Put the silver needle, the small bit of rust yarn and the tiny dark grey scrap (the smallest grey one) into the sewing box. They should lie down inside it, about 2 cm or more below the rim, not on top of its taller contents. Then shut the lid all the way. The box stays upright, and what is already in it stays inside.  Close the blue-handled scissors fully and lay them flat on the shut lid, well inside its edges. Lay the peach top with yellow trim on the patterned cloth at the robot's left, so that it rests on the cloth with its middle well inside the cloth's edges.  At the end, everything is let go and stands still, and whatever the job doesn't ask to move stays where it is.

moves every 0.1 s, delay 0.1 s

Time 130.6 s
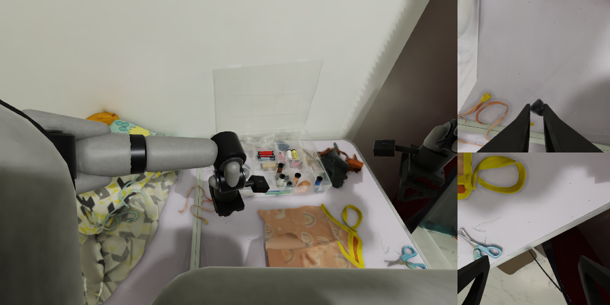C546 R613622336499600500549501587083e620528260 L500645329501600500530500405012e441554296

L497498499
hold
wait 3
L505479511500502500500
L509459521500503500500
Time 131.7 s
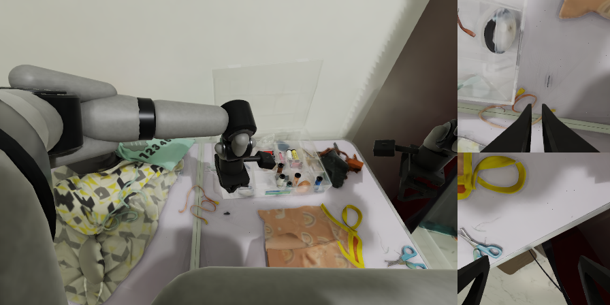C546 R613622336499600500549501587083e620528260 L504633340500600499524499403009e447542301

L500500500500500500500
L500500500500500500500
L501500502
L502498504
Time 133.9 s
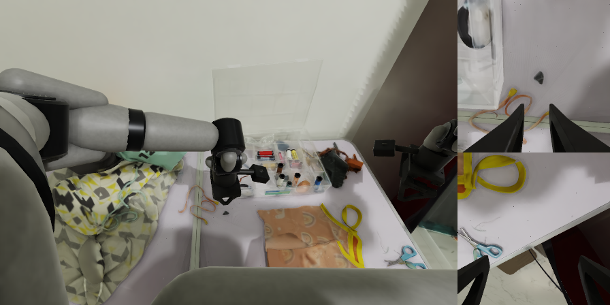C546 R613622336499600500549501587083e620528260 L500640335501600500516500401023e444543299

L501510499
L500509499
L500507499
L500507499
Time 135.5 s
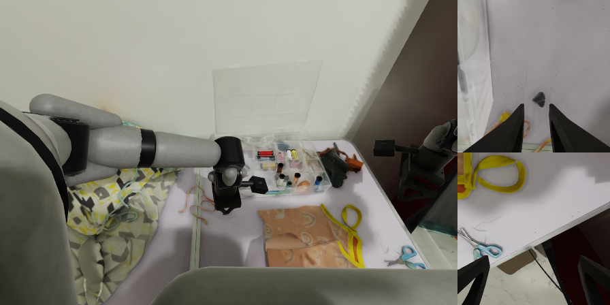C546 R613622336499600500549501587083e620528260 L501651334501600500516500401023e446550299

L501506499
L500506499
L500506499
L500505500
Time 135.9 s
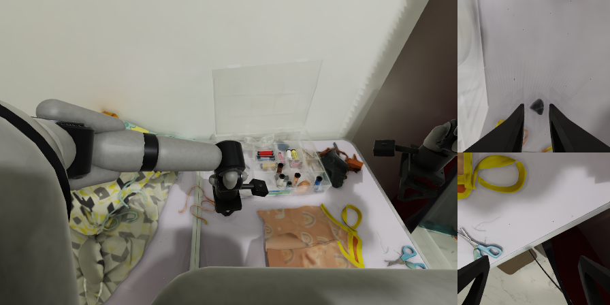C546 R613622336499600500549501587083e620528260 L501653334501600500516500401023e446552299

L500505500
L500504500
L500503500
hold
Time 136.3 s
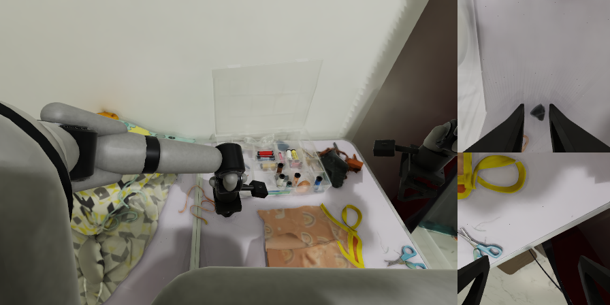C546 R613622336499600500549501587083e620528260 L501655334501600500516500401023e447553299

hold
hold
hold
L499501499499499501494
L499501500499499501494
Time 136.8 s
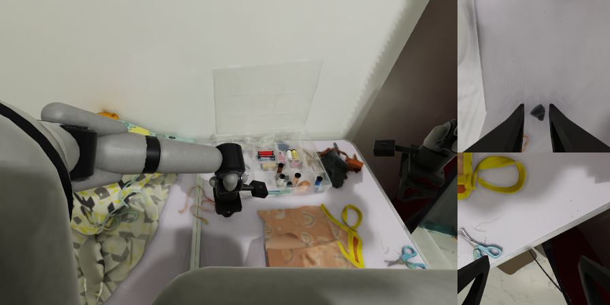C546 R613622336499600500549501587083e620528260 L501655335501600501516500401020e447553299

L500502499499500500489
L499501499500500500492
L498499498
L499498497
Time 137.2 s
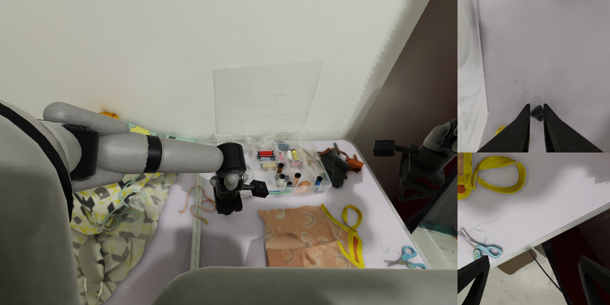C546 R613622336499600500549501587083e620528260 L501655335500600501516501401012e447553300

L499499498
L499499498
L499499499
L499499498
L499499498
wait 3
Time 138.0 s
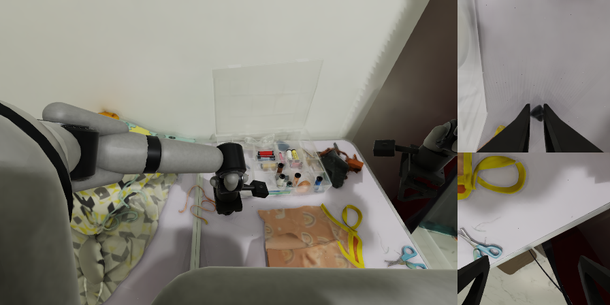C546 R613622336499600500549501587083e620528260 L501655334501600501516501401012e447553299

hold
L500499500500500500504
hold
hold
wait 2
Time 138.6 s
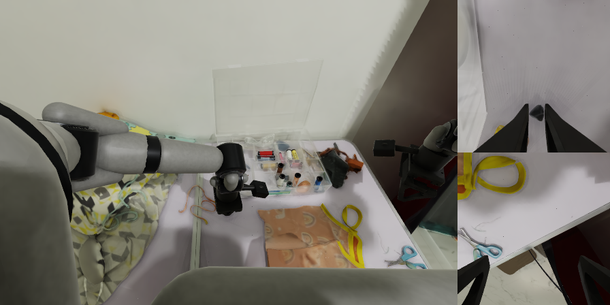C546 R613622336499600500549501587083e620528260 L501655334501600501516500401014e447553299

hold
L498499500
L496498500
L497499500
L500501500
hold
L500501501
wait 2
L502500500
L502500500
hold
L501500500500500500495
L501500500500500500495
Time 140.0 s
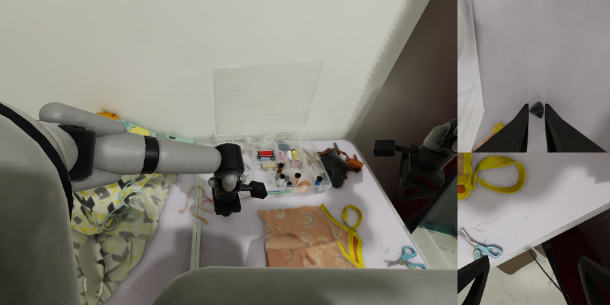C546 R613622336499600500549501587083e620528260 L500655334500600500516500401014e447553299

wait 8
L500498500
L499496500
L499492501
L501488501
L501490501
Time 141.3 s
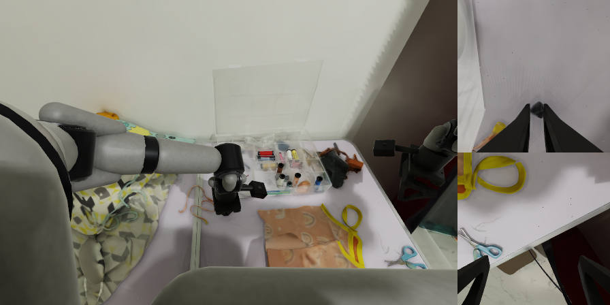C546 R613622336499600500549501587083e620528260 L500654334500600501516500401012e446552299

L500493501
L499496501
L500496500
L500496500
L500496500
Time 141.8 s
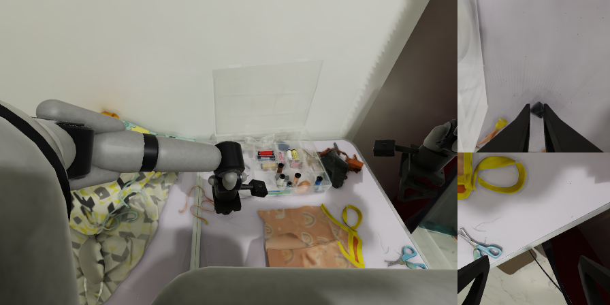C546 R613622336499600500549501587083e620528260 L500653334500600501516501401012e446552299

L500496501
L500497501
L500498500
hold
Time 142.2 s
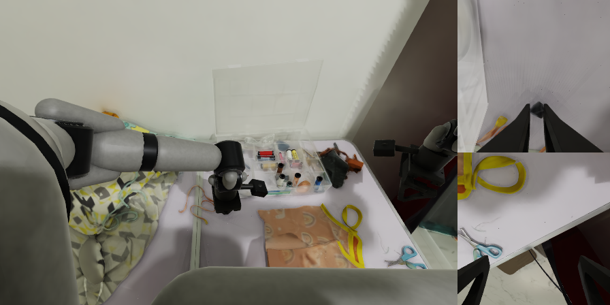C546 R613622336499600500549501587083e620528260 L500653334500600501516501401012e446551299

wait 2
L500493500
L500488501
L501477503
L501470504
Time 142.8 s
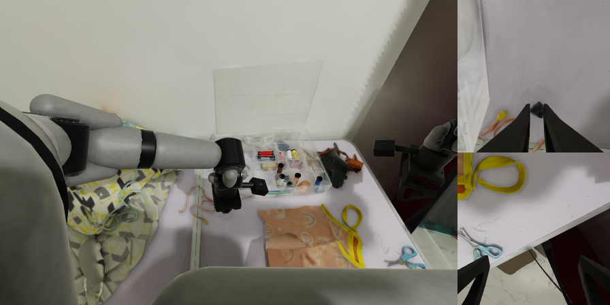C546 R613622336499600500549501587083e620528260 L500648334499600501516501401012e445548299

L502465507
L502464509
L506470516500501500500
L512475525
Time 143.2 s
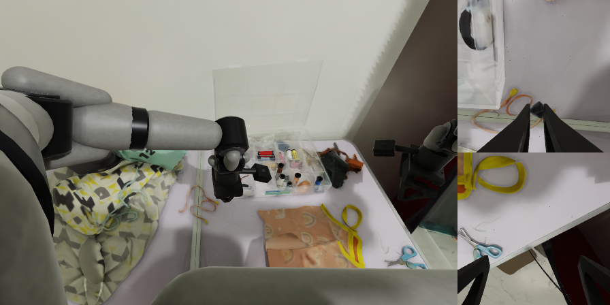C546 R613622336499600500549501587083e620528260 L501637335499600500516500401012e445541299

L517485533501503499500
L522493536502505498500
L517498525501504499500
L517498524500503499500
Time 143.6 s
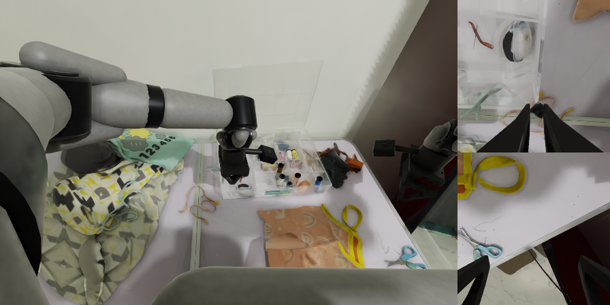C546 R613622336499600500549501587083e620528260 L505632347499600500513500401012e452537303

L519497530500504499500
L516496526501503499500
L518501524501504499500
L518508529501504499500
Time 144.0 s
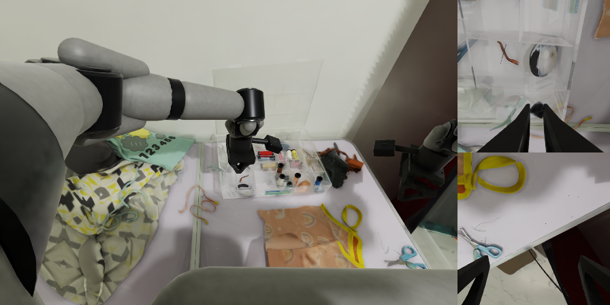C546 R613622336499600500549501587083e620528260 L511632358500600499509499400012e461538306

L513517522
L510524508
L506520501
L503516501
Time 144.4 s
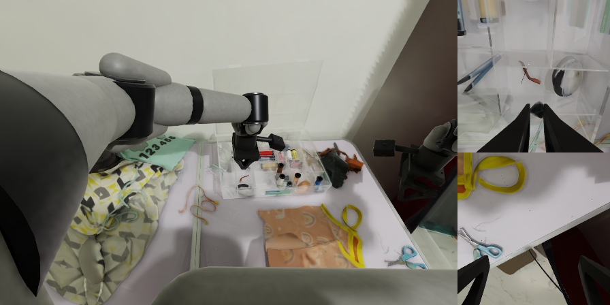C546 R613622336499600500549501587083e620528260 L513640363500600499508499400012e467543307

L503514502
L503515501
L504510500
L504507502
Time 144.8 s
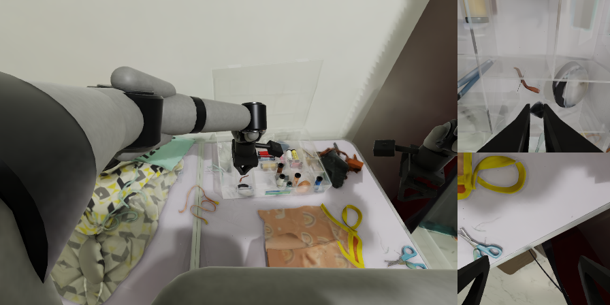C546 R613622336499600500549501587083e620528260 L513644363500600498508498400012e469546307

L504506503
L503507502
L503508502
L503508502
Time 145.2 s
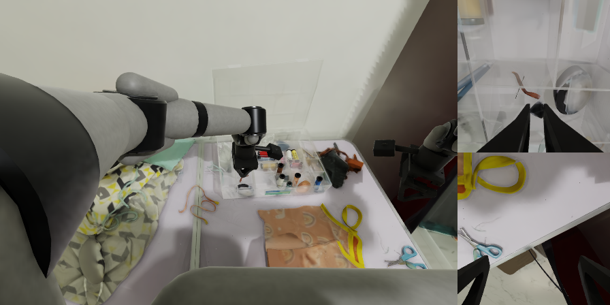C546 R613622336499600500549501587083e620528260 L513647363500600499508499400012e470548307

L503508502
L504504502
L504501502501501499506
L504499503501501499506
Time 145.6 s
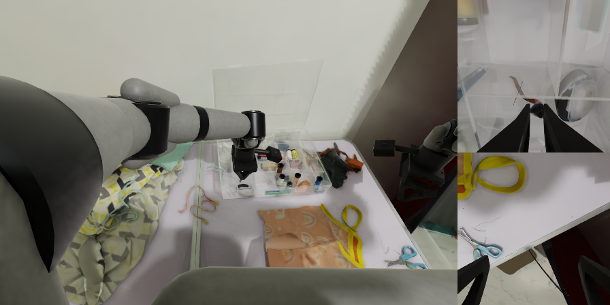C546 R613622336499600500549501587083e620528260 L513649363500600499508499400013e470549307

L503499503
L503499502
L503500502
L502500502
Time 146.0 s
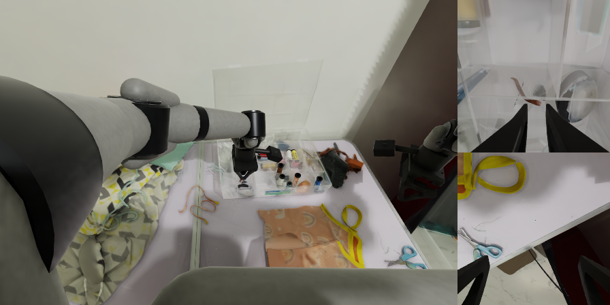C546 R613622336499600500549501587083e620528260 L514649363500600499507499400016e470549307

hold
hold
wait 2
L500481499
L500462497
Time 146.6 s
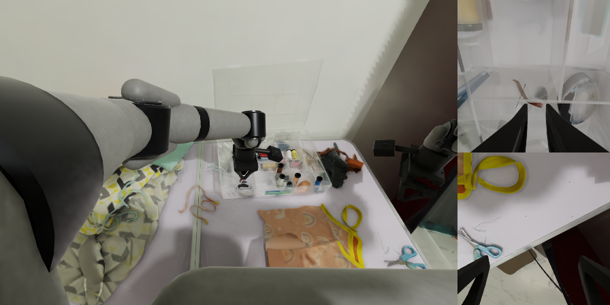C546 R613622336499600500549501587083e620528260 L515648363501600499507499400016e470547307

L500450499
L495451502
L496453507506498502507
L499453513513499502507
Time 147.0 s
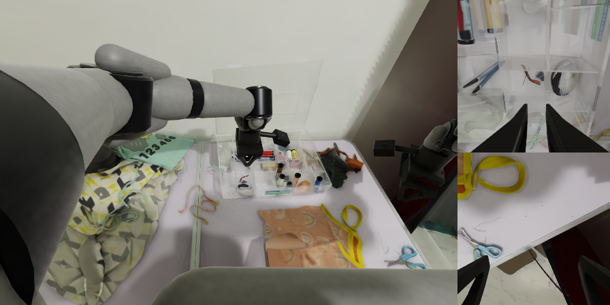C546 R613622336499600500549501587083e620528260 L516629364501600503506503400019e466537307

L503452518517499502510
L502453520517498502507
L502453521517498502510
L503453521517499502508
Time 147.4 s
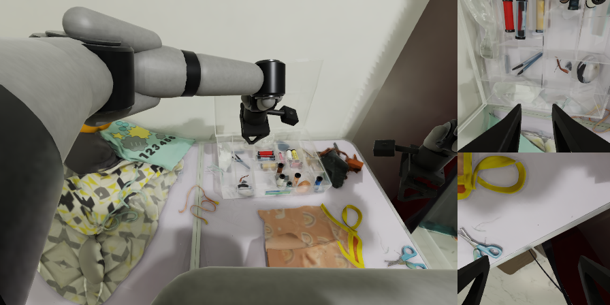C546 R613622336499600500549501587083e620528260 L518610374499596529507529404031e464529306

L503454521517499502511
L503453521518498502508e498491499
L503453521518498502510e499493499
L503454521518499502507
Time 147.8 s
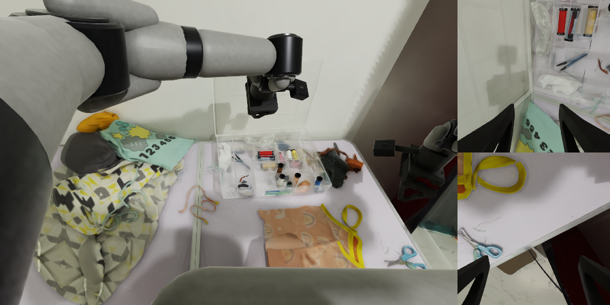C546 R613622336499600500549501587083e620528260 L521591383497585552507552415044e464525305

L502455520517499503510
L505452520518499503508
L502470512511499502505
L502491502503500501500
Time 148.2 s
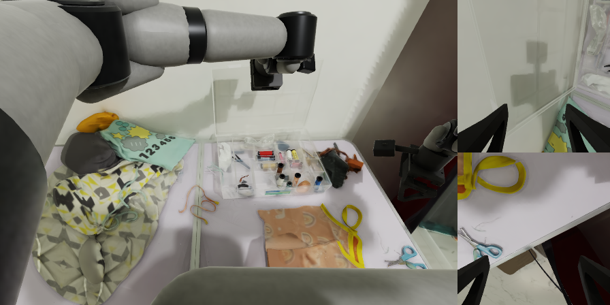C546 R613622336499600500549501587083e620528260 L522576391494572569507569428053e465522305

L498501498
L498501498
L497501499
L497501499
L498500499
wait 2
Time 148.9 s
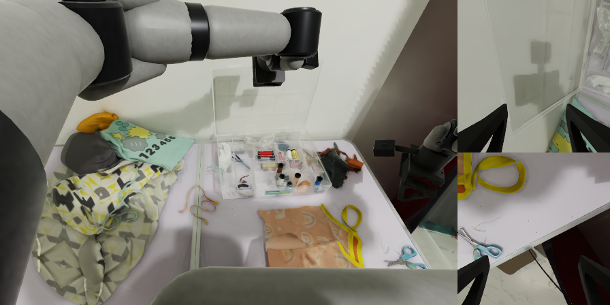C546 R613622336499600500549501587083e620528260 L522574391494571570507570429054e466522305

hold
L498502514
L496505529
L497506530
L501507527
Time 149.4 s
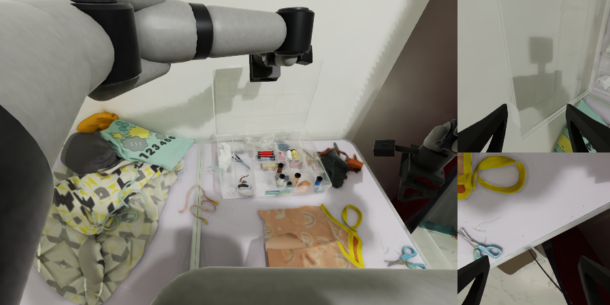C546 R613622336499600500549501587083e620528260 L519575401492570571507571430054e470523306

L504508530499501498500
L502509529
L503510525
L506517513
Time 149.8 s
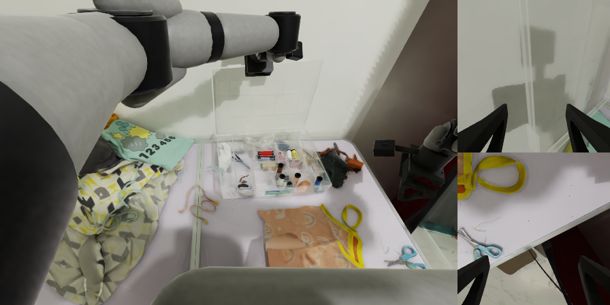C546 R613622336499600500549501587083e620528260 L518577412492570571508571430054e475526307

L507521504
L506521495
L505517491
L505509482
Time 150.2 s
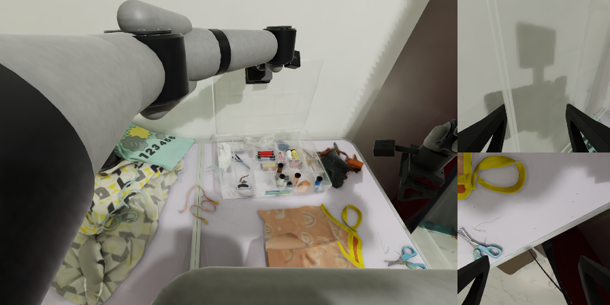C546 R613622336499600500549501587083e620528260 L520585412494570571507571430054e477530308

L502506475
L500506473
L499503475
L499503475
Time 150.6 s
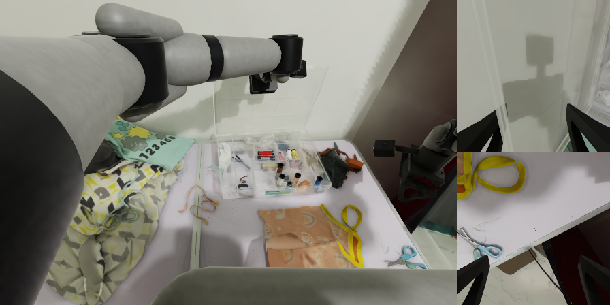C546 R613622336499600500549501587083e620528260 L522586402494571570508571430054e471530308

L500504474
L501506474
L500508474
L500510472
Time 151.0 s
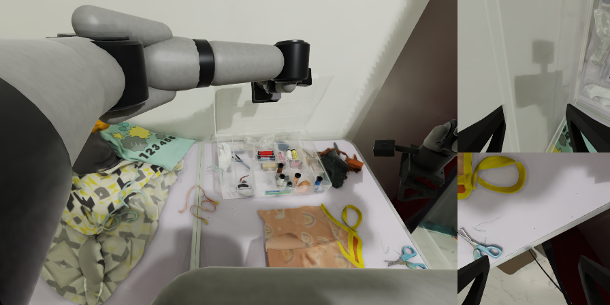C546 R613622336499600500549501587083e620528260 L523587392494570571508571430054e466532307

L500510471
L501513470
L501513471
L502518470
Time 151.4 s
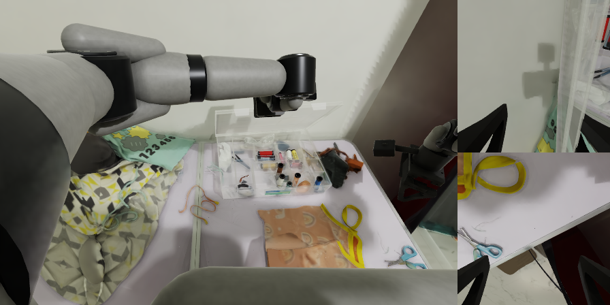C546 R613622336499600500549501587083e620528260 L523590382494570571507571430054e462536307

L502522470
L501518479
L501521481
L501524479
